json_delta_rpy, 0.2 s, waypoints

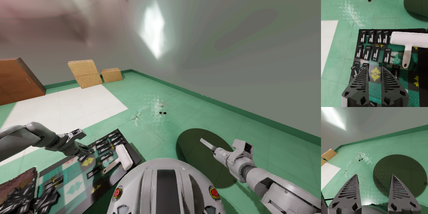R 343 -278 223, 78 -1 -62, -32 -86 -39, 119. L 366 537 115, 30 -5 -95, -62 -77 -16, 47. Base. Camera 40 28 733, 81 0 -59, 0 -100 0

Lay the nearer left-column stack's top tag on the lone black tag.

{"right": {"position": {"x": 0.1, "y": 0.0, "z": 0.1}}, "left": {"position": {"x": -4.6, "y": 21.5, "z": -13.6}, "rotation": {"roll": 2.2, "pitch": 3.9, "yaw": -2.7}, "grip": 0.40}, "base": {"forward": -0.1, "left": -0.1, "turn_left": 0.0}}
